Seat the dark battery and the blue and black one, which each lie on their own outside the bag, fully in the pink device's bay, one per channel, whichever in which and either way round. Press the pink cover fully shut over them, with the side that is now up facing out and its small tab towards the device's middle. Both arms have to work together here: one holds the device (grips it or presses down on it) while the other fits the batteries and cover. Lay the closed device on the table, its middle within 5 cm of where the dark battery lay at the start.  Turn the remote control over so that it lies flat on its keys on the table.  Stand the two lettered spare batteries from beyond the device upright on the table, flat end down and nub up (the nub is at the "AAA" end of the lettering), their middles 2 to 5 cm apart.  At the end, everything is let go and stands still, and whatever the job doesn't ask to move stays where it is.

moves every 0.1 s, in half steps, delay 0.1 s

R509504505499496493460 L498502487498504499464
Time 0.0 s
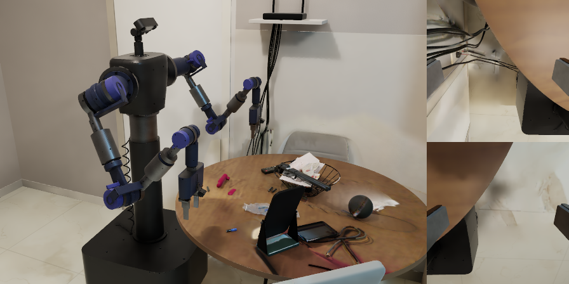C520 R481690573498600499467498406090e425674584 L563689797500600500469500405090e512675822

R517510511499492488460 L491504470496510500464
R534522520500484475460 L484508444492522498481
R551530531498476461470 L480510422489532494500
R557536537498472456483 L478510405488538493500
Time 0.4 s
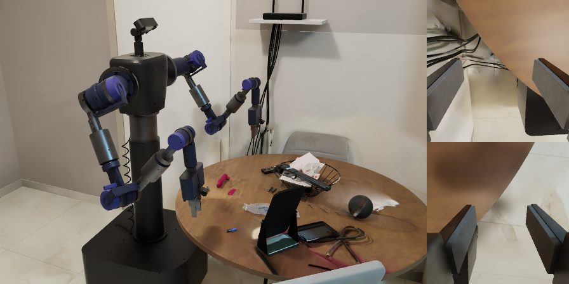C520 R488692574514599498475501403036e419677587 L562689790502600497460498409056e511675820

R561538539498468452494e389528534 L473512396485540494500
R563540540497468449500e376522534 L471514392485542494500
R561540539497470451500 L470512394485542494500
R556538539498472456500 L466512396485542494500
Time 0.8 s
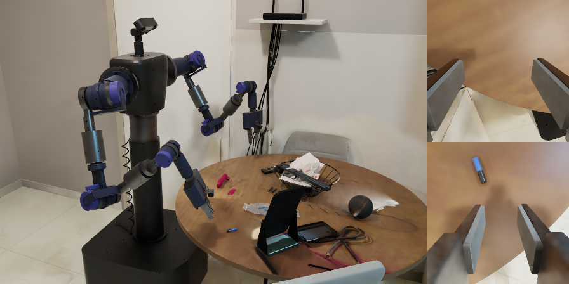C520 R505699582554584503503502400027e395682595 L558691768506599485431493428055e507677815

R551536536499474459500 L465512396487542495500
R533526527500482470500 L459512397487542495500
R518520518502490483500 L456512400485542494500
R508510511501496494500 L449512403484542496500
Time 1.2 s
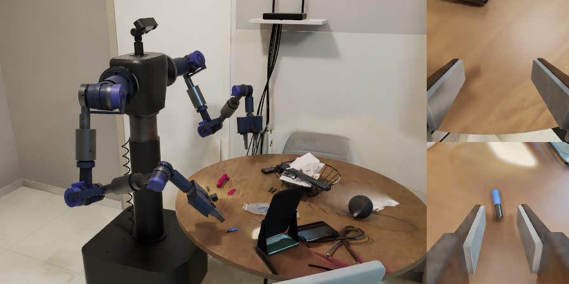C520 R512704587569572511516499401026e382683600 L553693750505597475414492450055e505677812

R501504507 L444512405484540496500
R499502506e495498493 L437510406487540495500
R497502505e493498492 L432510410487542495500
R498502504 L427510412484540496500
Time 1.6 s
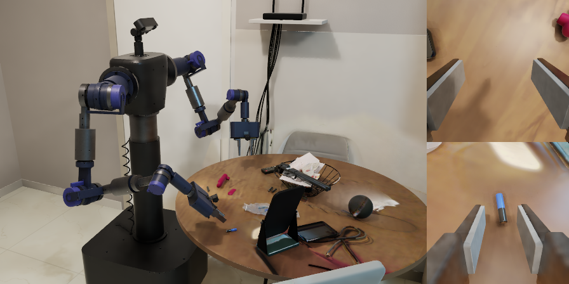C520 R513705588570570512517500402026e380683600 L541695729500593464402493483055e501678809

R500502504 L422510416486538497500e470506480
R500502504 L418510419487540495500e473504479
L417508418487540495500
L421508427488536496500
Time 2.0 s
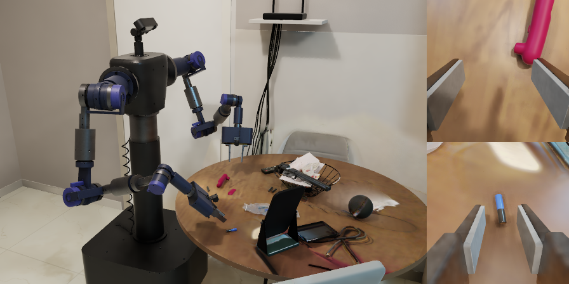C520 R513705588570570512517500401026e380683600 L529697714494590457400497509055e497679806

L427506432488532498500
L448504452491522500500
L464502470496514500500
L477500483497508501500e507498504
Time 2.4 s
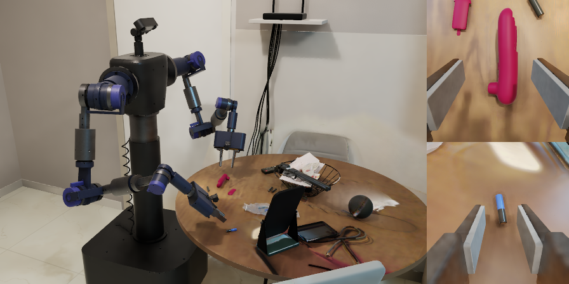C520 R513705588570570512517500402026e380682600 L518699703487588454404501528055e496679803

Re496498491 L485500490e508498506
Re494498490 L490500497
L490498497
L491498495
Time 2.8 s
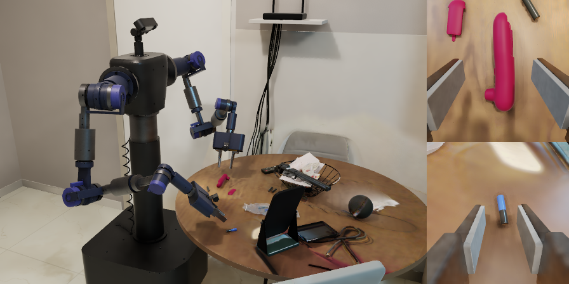C520 R513705588570570512518499402026e380682599 L516700702486588454405501531055e496679804

L489500494
L492500498
L496500500
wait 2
R501510498500496500500 L496512500
R502520496500492500500 L494526499
R505538496500484500500 L490550502
R509552496500478500500 L487568502
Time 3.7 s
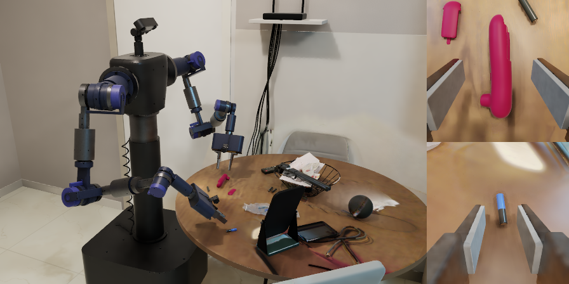C520 R514709588569570517524499403026e380682597 L514704701485587453405501531055e494680806

R513544498500488500500 L491566504
R517532502 L496558503
R515520506 L499540502
R512512504 L499524502
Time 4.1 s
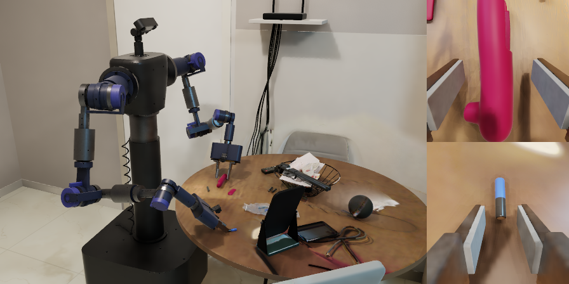C520 R515716587568570520529499404026e380681594 L513715701485587453405500531055e491681810

R506504501 L500510500e506500510
Le509498509
hold
hold
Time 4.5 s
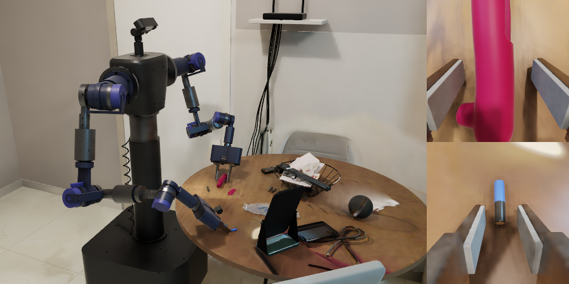C520 R517717587568570520529499404026e381682595 L513718702485587453405501531055e491681811

hold
R501500503 L499500502500500500460
R503500504 L499500502500500500460
R504500502 L500500500500500500463
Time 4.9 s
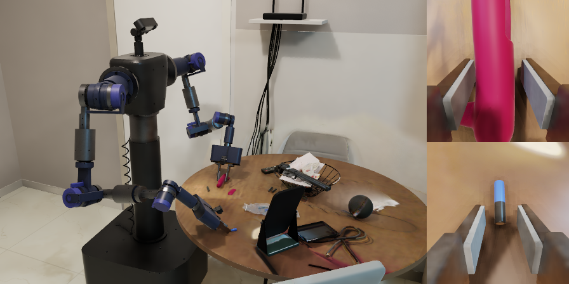C520 R517717588568570520529499404026e381682595 L513718702485587453405501531033e491681811

R505500503 L500500500500500500472
R504500502 L500500500500500500472
L500500500500500500472
L500488500500498504490
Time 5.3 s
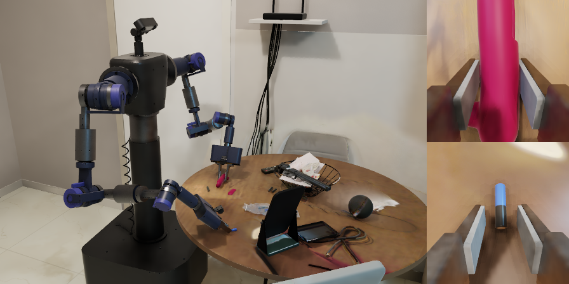C520 R518717588568570520529499404026e382682595 L513718702485587453405501531029e491681811

L500474500502498510490
L502446501505492521490
L502422501506488532490
L505430507509484548490
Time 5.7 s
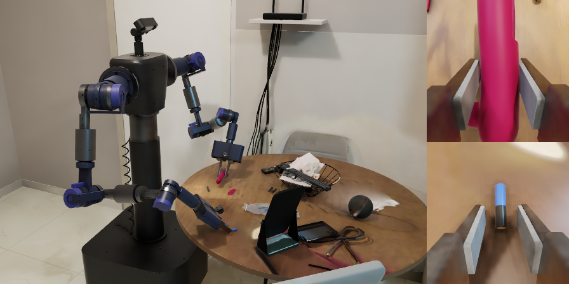C520 R518717588568570520529499404026e382682595 L513711703477586455404488526029e494680807

L509446518511480560490
L511458522511480565490e543482482
L513464523512478567490e540484492
L517466527512478567490
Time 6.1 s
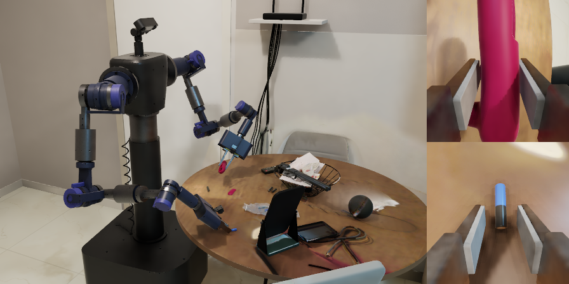C520 R518717588568570520529499404026e382682595 L514700706447572456417445509029e502677800

L516466526512478567490
L514468525512478567490
L514468525512478567490
L515470524512478563490
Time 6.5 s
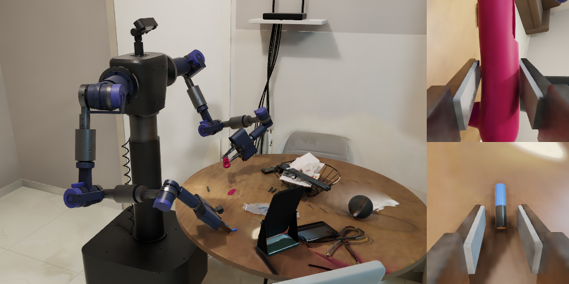C520 R518717588568570520529499404026e382682595 L517692712423540449461409489029e506675799

L514472521511480556490
L510480516506486539490
L506488510503492524490
L503496504502498510490
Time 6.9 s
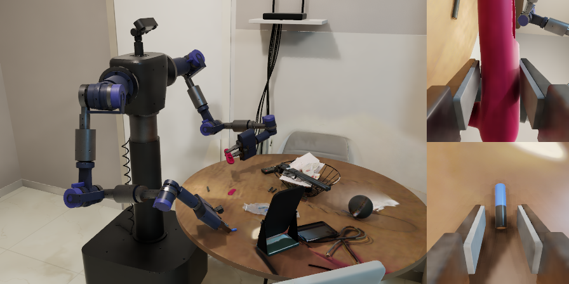C520 R518717588568570520529499404026e382682595 L519687715421520443489402481029e506676801

hold
hold
hold
hold
R500498500500498500480
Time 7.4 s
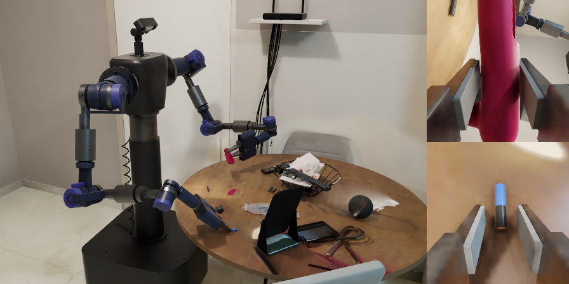C520 R518717588568570520529499404026e382682595 L519687716420518442493402480029e505676801

R500498500500498500480
R500500500500500500495
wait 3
R500484500
R500468500
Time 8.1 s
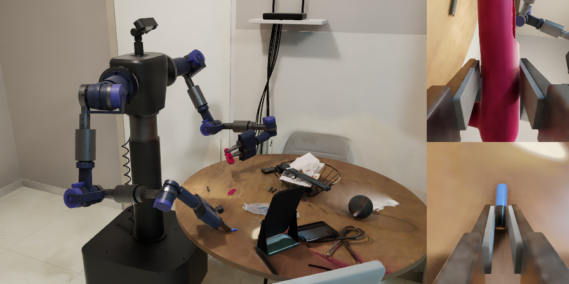C520 R517716589568570521530500405011e383682594 L519687716420518442492402480029e505676801

R502434513500494500490
R502408526502490501490
R509420561503476504491
R511442591503464504491
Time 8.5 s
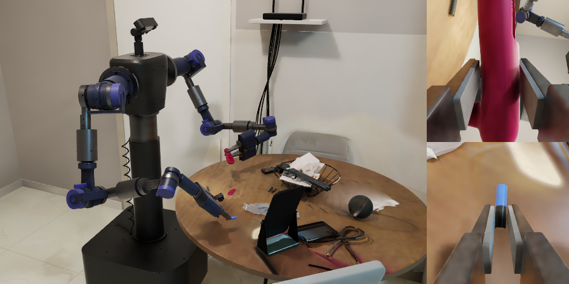C520 R518703594565571526536501407011e388681591 L519687716420518442492402480029e505676801

R513454604503458504491
R512460606504458505491
R513460609504458505491
R513460609504458505491
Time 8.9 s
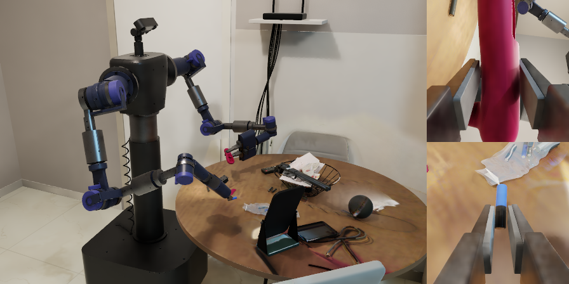C520 R520694615552572546562505422011e404680587 L519687716420518442492402480029e505676801

R514460607504458505491
R513460609504458505491
R513460609504460505491
R510460609504458505491
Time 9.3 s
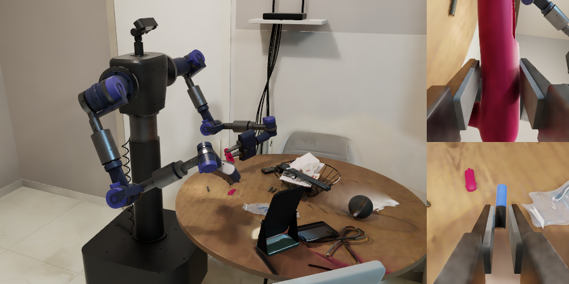C520 R522686638532572561582510444011e424676590 L519687716420518442492402480029e505676801

R510460609504458505491
R512458610503458506491
R512460610503458506491
R511462608504460505491
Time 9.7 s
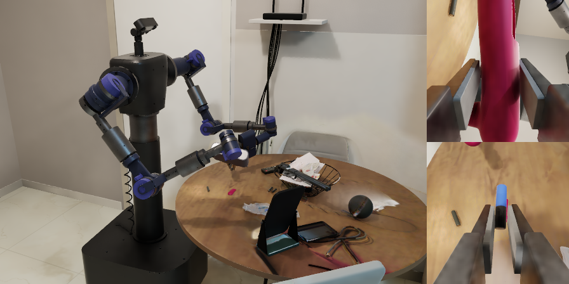C520 R524679661509571569595515472010e445669599 L519687716420518442492402480029e505676801

R510474605504460505491
R510482602502462505491
R509490599500464504491
R508498597500464504491
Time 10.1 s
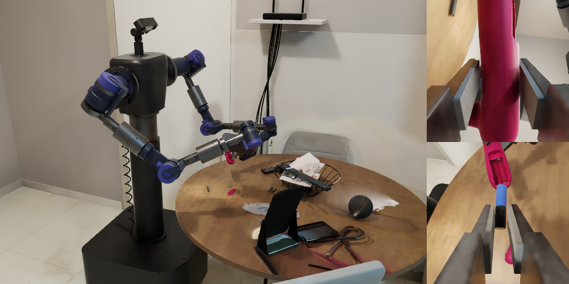C520 R526675682485570570598519501010e462658611 L519687716420518442492402480029e505676801

R501514580500474504491
R497528566500482504491
R496528538501490503491e505490539
R493524517e492506523
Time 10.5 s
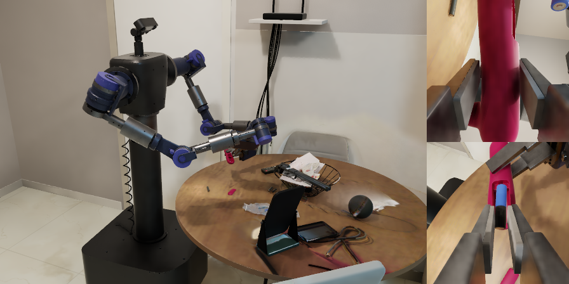C520 R527679698471569566596522519010e470650623 L519687716420518442492402480029e505676801

R495512506
R496506503
R500500500
hold
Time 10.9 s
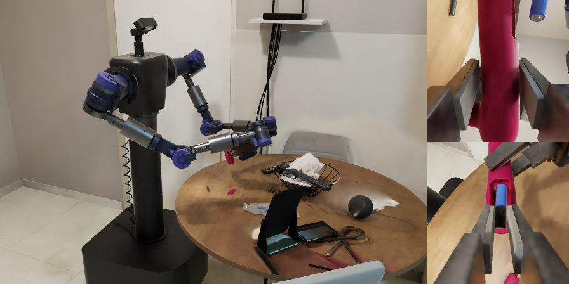C520 R526680699471569566596522519010e469650625 L519687716420518442492402480029e505676801

R500508504
R500518509
R497522510
R495526509
R496522507
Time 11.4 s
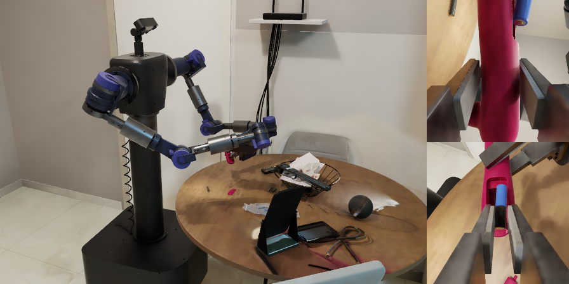C520 R526683700471569566596522519010e469651625 L519687716420518442492402480029e505676801

R496516507
R497512505
R497510501
R500504500
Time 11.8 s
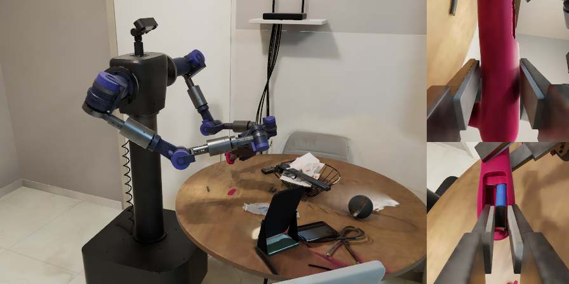C520 R525687701471569567596522519010e468652626 L519688716420518443493402480029e505676801

R500502500
hold
hold
R500500500498500499514
R500500500500500500507
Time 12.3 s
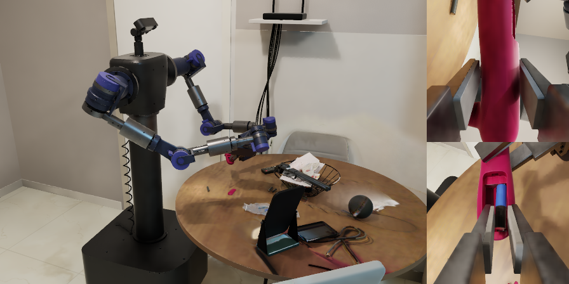C520 R525687701471569566596522519014e467652626 L519688716420518443493402479029e505676801

hold
hold
hold
hold
